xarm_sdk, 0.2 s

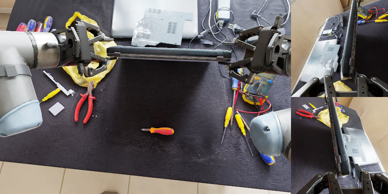R 558 -130 192, 40 61 -68, 90 -14 41, 49. L 548 188 195, 46 -58 -68, -88 -21 -42, 49. Camera 257 38 702, 30 7 -95, 10 -99 -4
right.set_servo_cartesian([558.2, -129.8, 191.5, 148.7, -37.4, 101.6])
right.set_gripper_position(473)
left.set_servo_cartesian([547.7, 188.0, 195.3, -148.3, -37.2, -97.2])
left.set_gripper_position(474)

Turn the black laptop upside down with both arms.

right.set_servo_cartesian([557.2, -130.2, 190.9, 149.0, -37.4, 101.4])
right.set_gripper_position(470)
left.set_servo_cartesian([546.0, 187.2, 192.5, -148.8, -37.3, -96.9])
left.set_gripper_position(468)
